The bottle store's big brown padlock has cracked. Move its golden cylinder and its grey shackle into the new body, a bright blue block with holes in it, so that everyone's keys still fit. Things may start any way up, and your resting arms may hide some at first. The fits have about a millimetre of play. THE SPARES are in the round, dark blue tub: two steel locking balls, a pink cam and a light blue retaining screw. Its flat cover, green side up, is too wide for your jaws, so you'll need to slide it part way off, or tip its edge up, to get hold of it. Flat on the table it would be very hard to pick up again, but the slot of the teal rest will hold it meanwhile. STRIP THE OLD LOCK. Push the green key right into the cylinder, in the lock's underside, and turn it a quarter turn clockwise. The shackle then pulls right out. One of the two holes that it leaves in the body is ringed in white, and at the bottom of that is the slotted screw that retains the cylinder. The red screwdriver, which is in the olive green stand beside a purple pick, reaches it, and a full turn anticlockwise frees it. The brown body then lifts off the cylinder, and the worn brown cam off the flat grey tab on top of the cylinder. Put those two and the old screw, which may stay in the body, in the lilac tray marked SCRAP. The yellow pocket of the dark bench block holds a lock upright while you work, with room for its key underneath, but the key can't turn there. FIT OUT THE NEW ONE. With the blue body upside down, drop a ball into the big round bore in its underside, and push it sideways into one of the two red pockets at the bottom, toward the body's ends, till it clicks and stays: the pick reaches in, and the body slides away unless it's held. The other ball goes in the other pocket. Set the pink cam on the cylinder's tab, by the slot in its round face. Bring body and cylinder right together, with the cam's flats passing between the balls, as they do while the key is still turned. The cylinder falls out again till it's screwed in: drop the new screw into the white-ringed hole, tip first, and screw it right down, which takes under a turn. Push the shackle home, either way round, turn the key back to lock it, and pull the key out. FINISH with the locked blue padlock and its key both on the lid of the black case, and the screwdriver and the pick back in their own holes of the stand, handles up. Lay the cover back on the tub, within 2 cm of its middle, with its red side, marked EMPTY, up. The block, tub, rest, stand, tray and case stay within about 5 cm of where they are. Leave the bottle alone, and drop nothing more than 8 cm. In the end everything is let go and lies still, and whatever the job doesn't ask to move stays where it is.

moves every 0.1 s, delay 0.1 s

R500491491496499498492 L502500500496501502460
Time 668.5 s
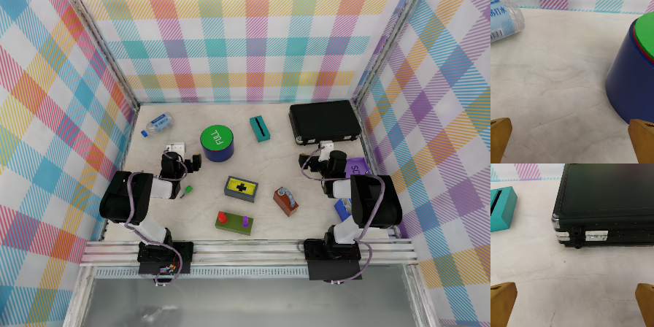C560 R567722393481548586598509517093 L433726394507547588600494495093

R499482481491497495492 L503500501492503504460
R497473471490496494500 L504498501489504506470
R494469467490495493500 L505491503489505507490
R492477462487494493500 L506488501489506508495
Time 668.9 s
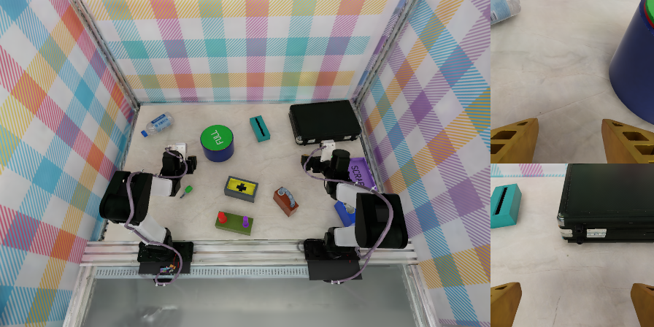C560 R567713387481552584598506519086 L433729393507557582600496494045

R492491469486495495500 L506490499492505506500
R492494466487495495500 L505494496490506506500
R490493462488495495500 L505496493489506507500
R488484457490494495500 L506492495488507507500
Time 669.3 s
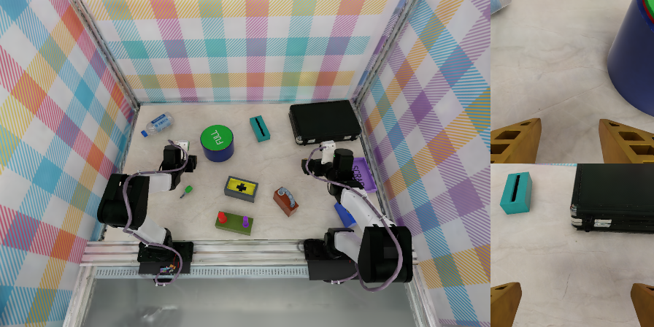C560 R564711376480562576597504523086 L434731392507567574600501491045

R491482468493495496500 L506488497492506506500
R492485466493495497500 L505489495492506506500
R492491461492495496500 L504491491490506506500
R489489454492494496500 L504491491489507507500
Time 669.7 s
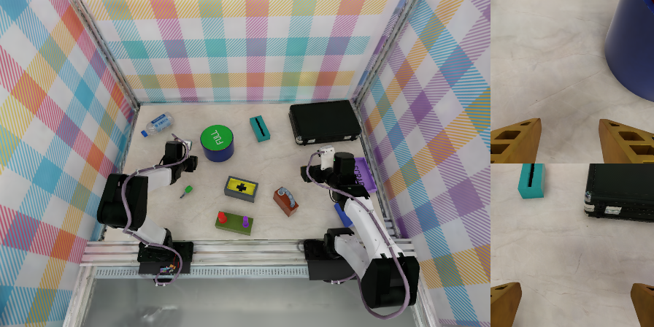C560 R561706366478567571596503528086 L435732390506575565599504486045

R491487464495495497500 L504489494492506506500
R493491463494495497500 L504490492491506506500
R493495459493495497500 L503492489489506506500
R491495453493494497500 L503491488488506507500
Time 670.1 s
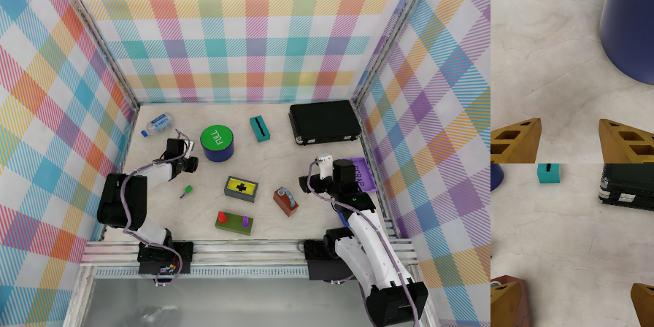C560 R557704355475570566594501535086 L436732388506582557598506481045

R493493462495495498500 L502492490490505506500
R494500463494495497500 L501495487489506506500
R493507462492494497500 L500497484487506507500
R490511457492491496500 L501497483485507508500
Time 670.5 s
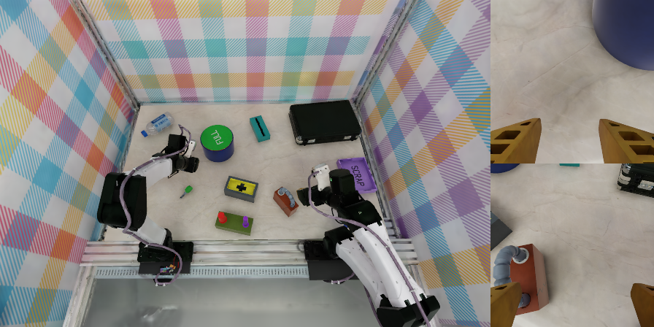C560 R552703343470574561589500545086 L437731385505588548597507476045

R495508468494495498500 L501498487488506507500
R494517475493496496500 L500501484486506507500
R490525480493496495500 L498502481485506507500
R484534480492493494500 L499500480483507508500
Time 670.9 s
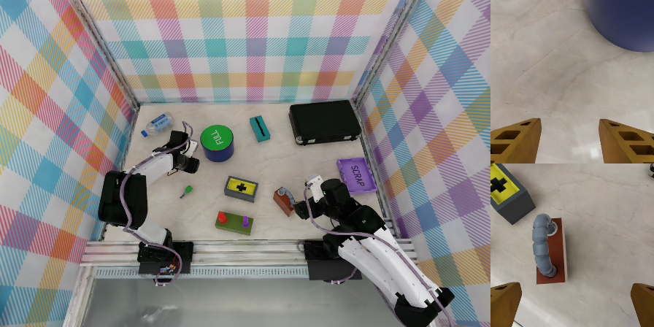C560 R547707333465577553583500556086 L437731381504592538595508470045

R491528486494497495500 L499499484487506507500
R492527500496502497500 L499499478483507508500
R489527510500503500500 L498500472479508509500
R489520511 L498498468476510510500
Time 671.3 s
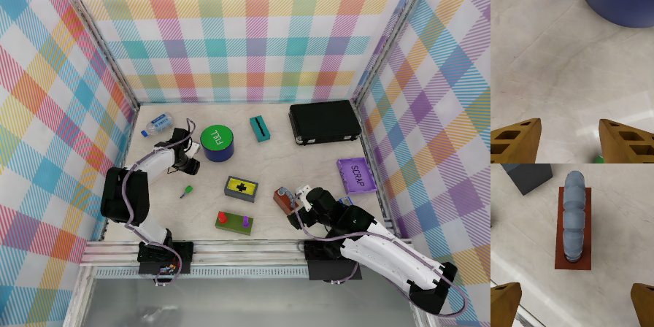C560 R543718329468584544579498561086 L438731377501597525593508464045

R491508509502501502500 L497498465474511510500
R491494508504501505500 L495497461472511511500
R494494506503501504500 L494497458471511511500
R496496504502501503500 L494495457470511511500
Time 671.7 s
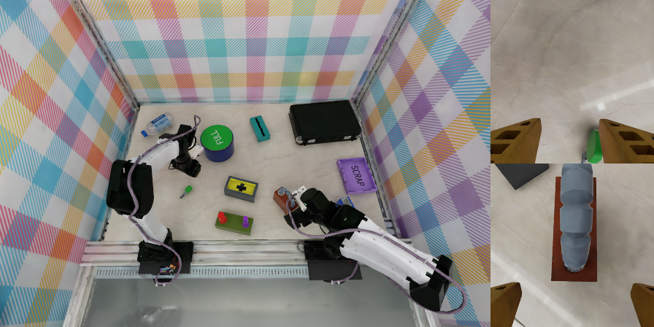C560 R542721330468584544579498561086 L439731371496600506589506455045

R497497503502501502500 L494493456470512511500
R498497503 L493492457470512511500
R499498502 L492491459471511511500
L492491464476509510500
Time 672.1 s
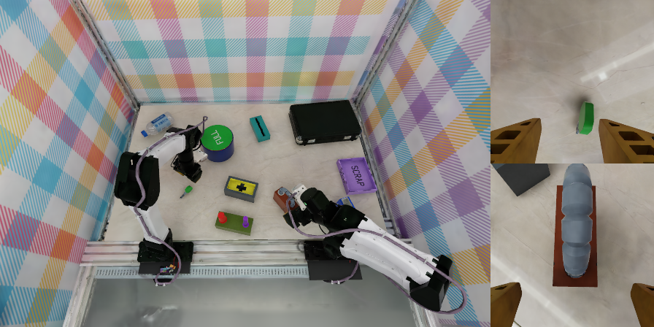C560 R541720331467582546580499560086 L439732363488598484584501446045

L492494472482507508500
L492497477486505506500
L493499482489504505500
L494502483490504504500
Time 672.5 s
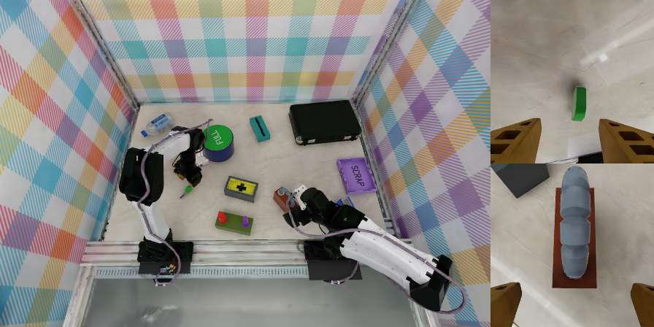C560 R541720331467582546580499560086 L438732359484596476582499443045

L494503483490504504500
L494504483490504504500
L494504484491504504500
L494503484491503504500
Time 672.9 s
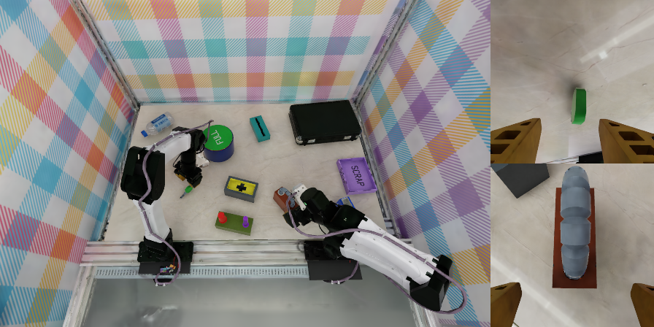C560 R541720331467582546580499560086 L438734359484595474582499443045

L494501485492503504500
L495500485492503504500
L495500485493503504500
L495500485493503504500
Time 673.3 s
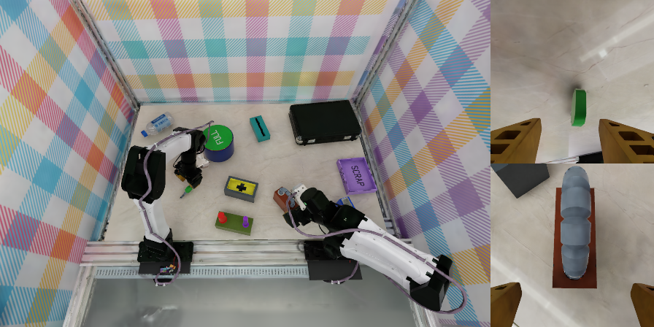C560 R541720331467582546580499560086 L438734358483595474582499442045

L495499486493503503500
L495498488494502502500
L496497490495501502500
L497498493496500501500
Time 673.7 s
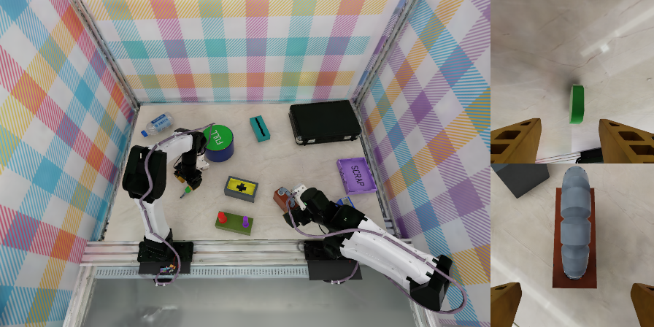C560 R541720331467582546580499560086 L437735356480593470580498441045

L498498496
hold
hold
hold
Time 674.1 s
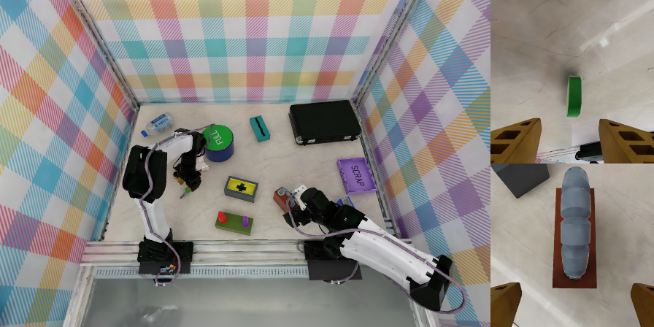C560 R541720331467582546580499560086 L437734354480592468580497440045

hold
L501500502
L501500502
L501500502
hold
L501500502
L501500502
R497508503500500499500 L501500502
R495514506500500498500 L501500502
R493518508 L502500502
R494513507501501498500 L501500502
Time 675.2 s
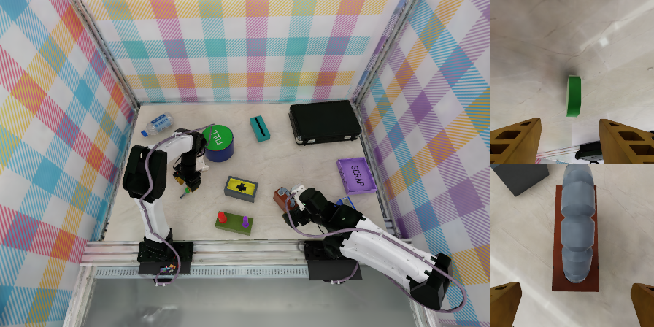C560 R541724332469584545580498560086 L437734354479592468580497440045

R493508508 L501500502
R493506509 L501500502
R495508509 L501499502
R496509509 L501499502
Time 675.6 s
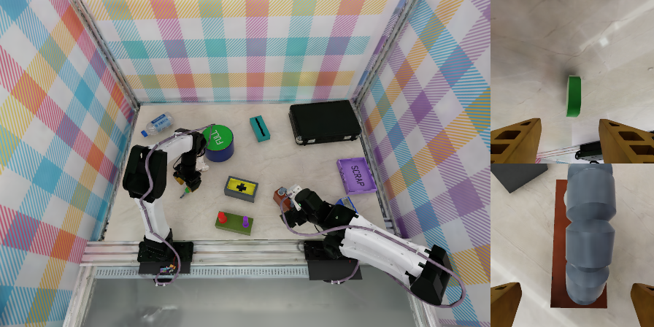C560 R539727333469583546579496561086 L437734354479592468580497440045

R496508509
R496507509
R496507508
R497504506
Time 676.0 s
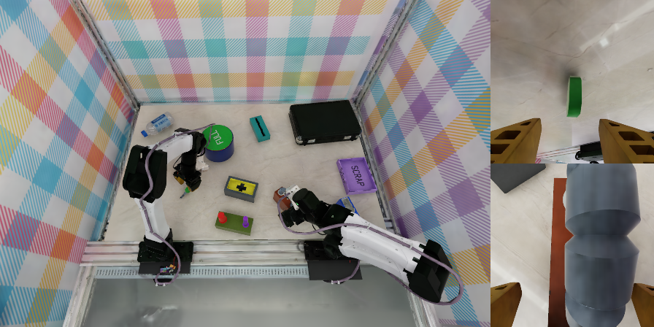C560 R538729335469583546580496560086 L437734354480592468580497440045

R498503504
R499502503
R500502502
R501503502
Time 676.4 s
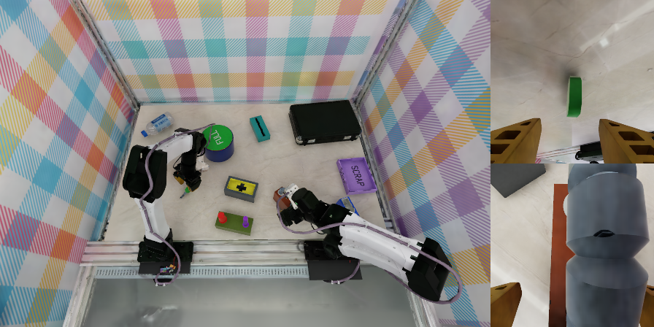C560 R537729335468583547580497560086 L437734355480592468580497440045

R501503502
R501503501
hold
hold
